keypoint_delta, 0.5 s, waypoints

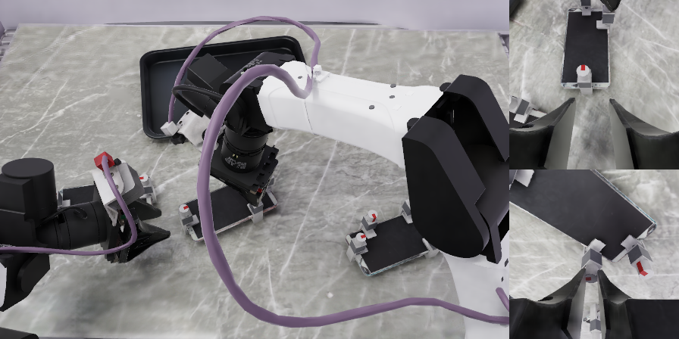R -2 639 392, -16 98 9, 43 -1 90, 14. L -144 630 339, 83 35 43, 46 1 -89, 36. Camera 711, 0 82 57, 100 0 0

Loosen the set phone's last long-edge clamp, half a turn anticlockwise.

R503510512533500466478501452 L500500500502500496498500504
